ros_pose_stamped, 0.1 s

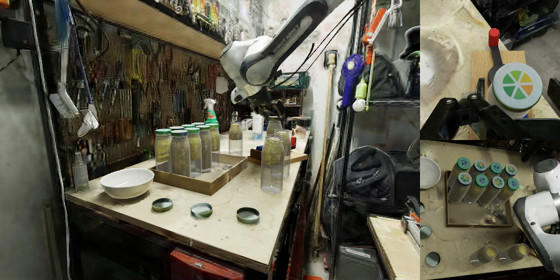R 473 -379 178, -37 -60 -71, -86 51 1, 74. Camera 311 492 262, 46 -87 -19, -88 -47 -1
pose: {position: {x: 0.4729, y: -0.3792, z: 0.1775}, orientation: {x: 0.458, y: -0.803, z: 0.184, w: 0.335}}
gripper: {position: 0.0737}

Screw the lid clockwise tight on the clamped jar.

pose: {position: {x: 0.4737, y: -0.3795, z: 0.1843}, orientation: {x: 0.485, y: -0.813, z: 0.165, w: 0.276}}
gripper: {position: 0.0756}
